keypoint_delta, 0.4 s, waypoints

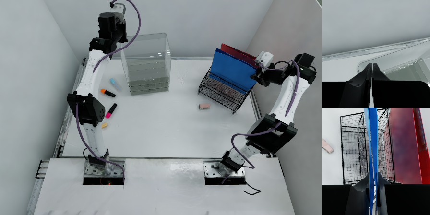R 431 656 529, -50 52 70, 61 -37 70, 5. L -181 592 745, 18 30 94, 98 0 -19, 0. Camera 965, 0 88 48, 100 0 0

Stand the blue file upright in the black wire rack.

R506514512504501501498506494 L500500500498499500498499500
